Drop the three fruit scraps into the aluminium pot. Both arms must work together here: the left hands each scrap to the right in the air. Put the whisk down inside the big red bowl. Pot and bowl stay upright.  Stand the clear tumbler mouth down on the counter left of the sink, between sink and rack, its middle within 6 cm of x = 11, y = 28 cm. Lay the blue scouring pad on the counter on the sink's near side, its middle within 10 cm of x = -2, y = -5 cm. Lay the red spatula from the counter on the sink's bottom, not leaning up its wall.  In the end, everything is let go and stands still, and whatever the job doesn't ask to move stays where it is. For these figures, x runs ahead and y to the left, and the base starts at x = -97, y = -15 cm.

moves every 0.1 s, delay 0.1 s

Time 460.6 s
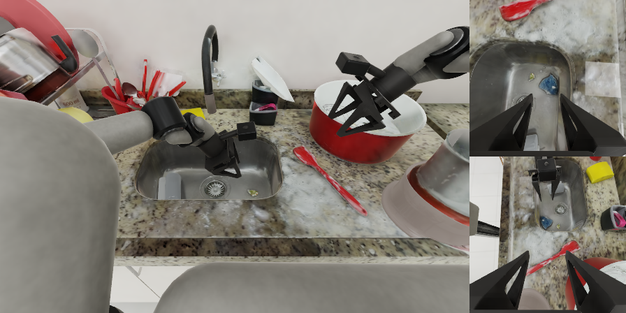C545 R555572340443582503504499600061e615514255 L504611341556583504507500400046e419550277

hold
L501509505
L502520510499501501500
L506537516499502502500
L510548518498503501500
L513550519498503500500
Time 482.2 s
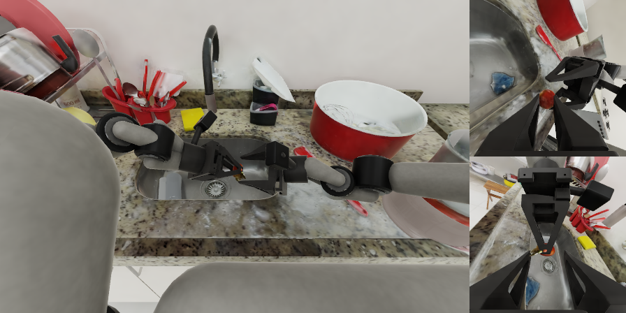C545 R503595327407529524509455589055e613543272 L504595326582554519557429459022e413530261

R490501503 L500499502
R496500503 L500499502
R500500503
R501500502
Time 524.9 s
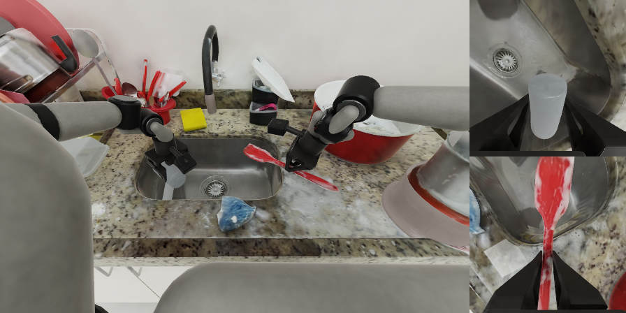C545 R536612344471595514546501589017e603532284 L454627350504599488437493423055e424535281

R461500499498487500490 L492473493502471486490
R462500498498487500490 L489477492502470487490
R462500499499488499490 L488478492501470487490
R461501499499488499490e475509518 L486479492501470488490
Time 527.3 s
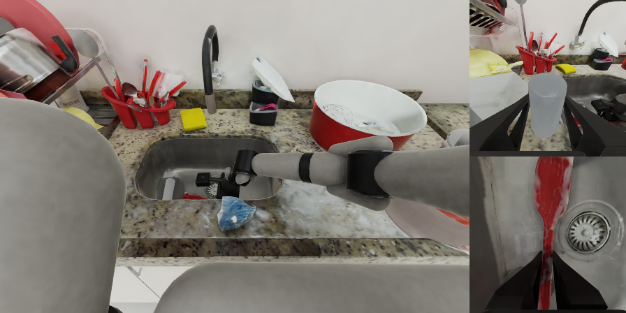C545 R489664348468595499506503600017e557567301 L421599336515508599599497486055e412527249

R500509500 L500510501
R501505500 L499504501
hold
hold
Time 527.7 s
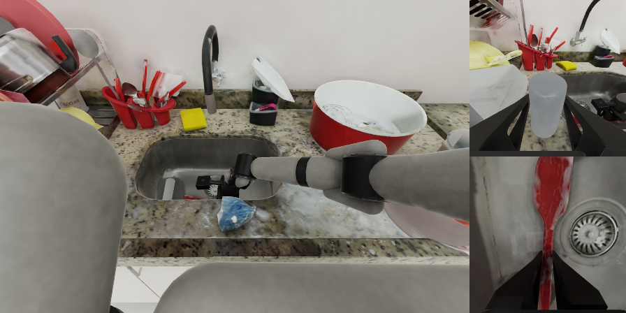C545 R489667348469595499505503600017e556568301 L421603336515508599599496486055e412530251

hold
R500499500499499500526 L500500501500500500522
R500500500500499500526 L500500500500500500523
R500500500500500500518 L500500500500500500516
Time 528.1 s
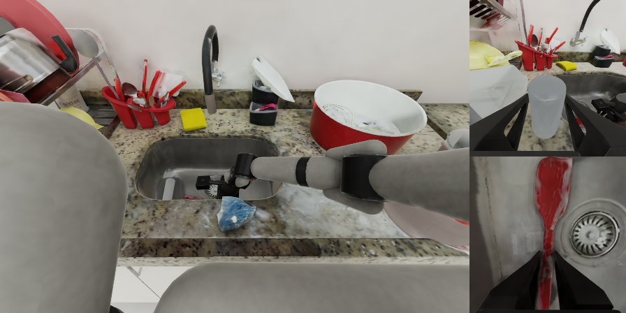C545 R489667348468595498505504600031e556568301 L421603336515508599599496486067e412530251

hold
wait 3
R501496501
R502493500
R503475497 L498498490
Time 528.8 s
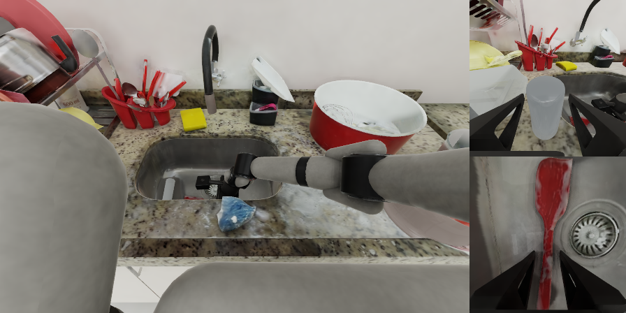C545 R489666348468595498505503600041e557567301 L421603336515508599599496485075e412530251

R507459496 L497495480
R514449499501502499500 L496493470
R521447498502505498500 L496490466498501501500
R526445496502508498500 L497483466494503502500
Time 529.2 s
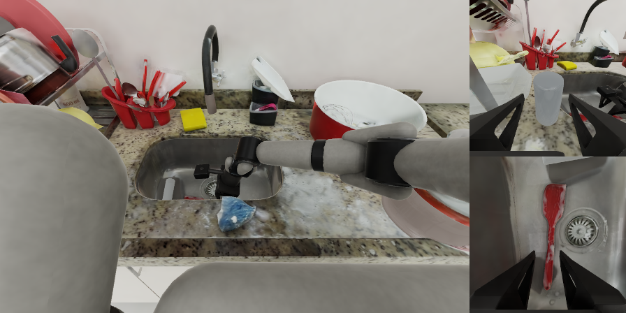C545 R490649346467594499506503600041e566559302 L419601328513509599599496487075e413526247

R528443495503509498500 L497477467490504504500
R530445499503509501500 L494470471487505506500
R531449500502509504500e542482486 L494468472485505506500
R533457502502509506500e542487483 L495473478489503505500
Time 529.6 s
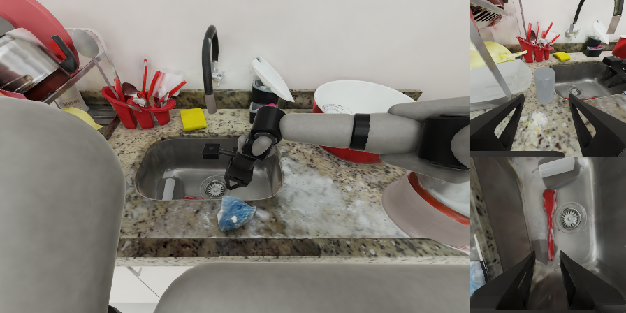C545 R499626345466594506517500599041e580549300 L418594315519526595598498481075e418511234

R531462501501508507500 L495480485494501504500
R523476498500505505500 L501491494497502501500
R514482500501503504500 L504496499
R504490499 L503498500
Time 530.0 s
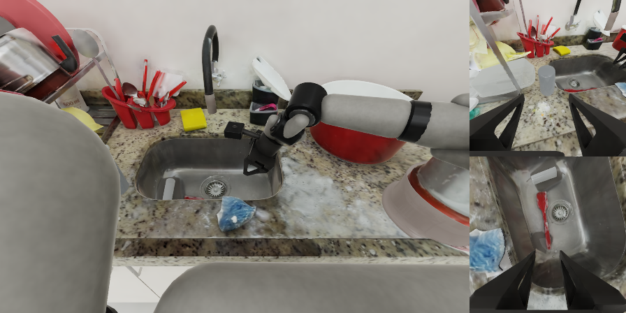C545 R510614345460591511527500596041e593544294 L416588310518534592598501480075e425501224

R500495499 L503498500
R499498498 L503498500
R499498498 L503498500
R499498498 L503498500
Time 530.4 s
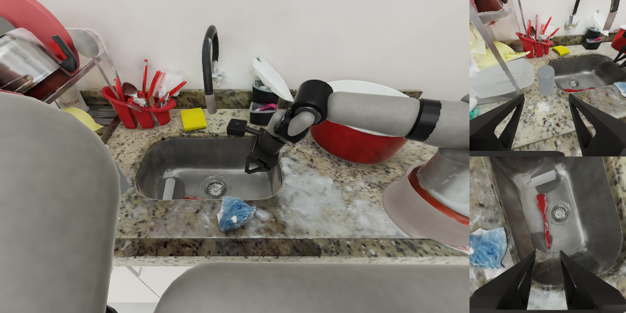C545 R511612345459590512527500596041e595543293 L416588310519535592598501479075e425501224

R499499499 L502499500
hold
hold
hold
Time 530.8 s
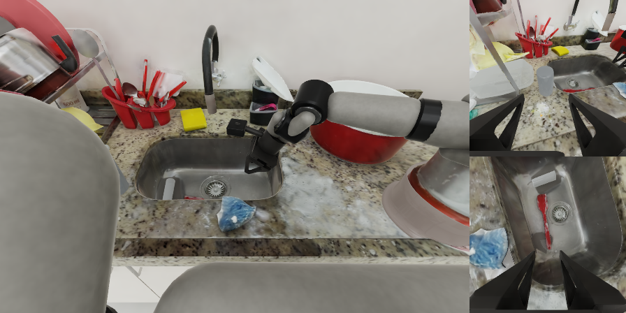C545 R510612345458590511527500596041e595543293 L417588310520534592598500479075e425501224

hold
hold
hold
hold
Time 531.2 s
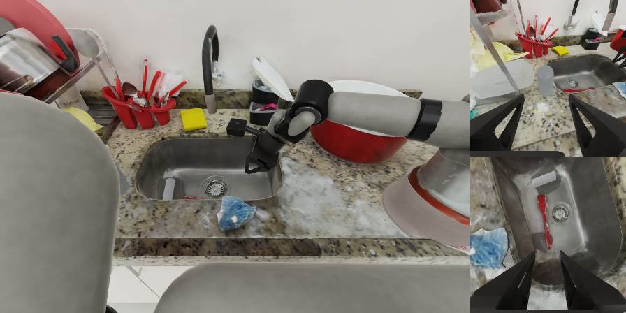C545 R510612345458590512527500596041e595543293 L417588310520534592598500479075e425501224

hold
hold
hold
hold
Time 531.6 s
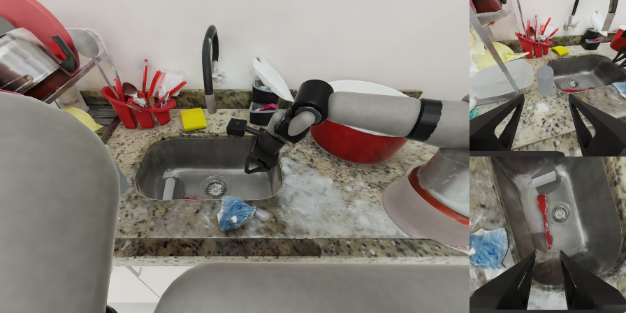C545 R510612345458590512527500596041e595543293 L417588310520534592598500479075e425501224

hold
hold
hold
hold
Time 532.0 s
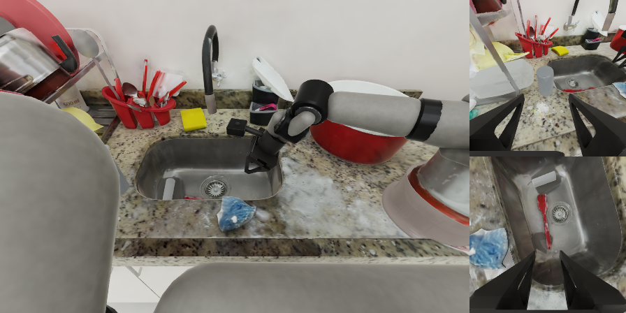C545 R510612345458590512527500596041e595543293 L417588310520534592598500479075e425501224

done
